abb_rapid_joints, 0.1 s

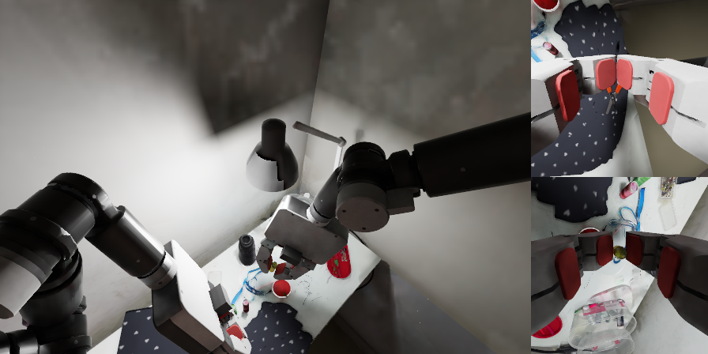R joints 1 99 142 71 111 -38 92, 363 -30 108, 2 30 -95, 38 88 29, 16. L joints -112 -115 155 -125 -38 131 -37, 183 36 165, -17 -38 -91, -88 -36 31, 7. Torso joints 118. Base. Camera 77 -1 757, 69 -2 -72, -1 -100 1
T_ROB_R: MoveAbsJ [1.0,98.5,142.4,71.2,110.6,-38.0,91.6], vmax, fine, tool0;
T_ROB_R: g_MoveTo 15.8;
T_ROB_L: MoveAbsJ [-112.2,-114.5,155.0,-124.9,-37.5,130.5,-36.7], vmax, fine, tool0;
T_ROB_L: g_MoveTo 6.6;
Set_torso [117.5];
Set_base [0.0,0.0,0.0];

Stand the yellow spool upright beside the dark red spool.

T_ROB_R: MoveAbsJ [1.0,98.8,142.4,71.7,110.9,-37.9,100.1], vmax, fine, tool0;
T_ROB_L: g_MoveTo 6.0;
